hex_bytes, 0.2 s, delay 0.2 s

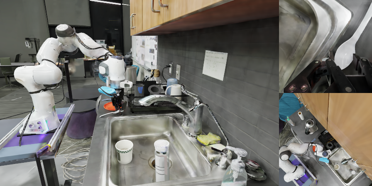R -130 416 925, 0 100 -1, -66 1 75, 38. Camera 556, 0 30 95, 100 1 0

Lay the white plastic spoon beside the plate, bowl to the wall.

7FD7FC7FC800800800FFF
